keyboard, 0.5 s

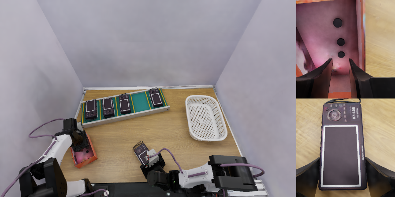R 0 850 205, -49 46 73, 82 -2 57, 76. L -393 842 287, -11 96 26, 91 -1 41, 29. Camera 887, 0 78 62, 100 1 0

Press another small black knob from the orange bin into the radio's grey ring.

R> d1 f1 w1 x15 L> x1
